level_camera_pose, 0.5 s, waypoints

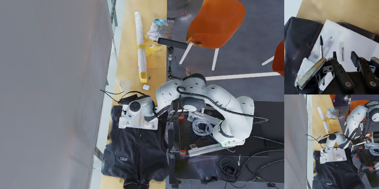R -83 1533 628, -11 95 30, 94 0 34, 39. Camera 1590, 0 89 45, 100 0 0
R479883407489595530594500534039

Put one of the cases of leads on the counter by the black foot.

R478889410489594531594500534039
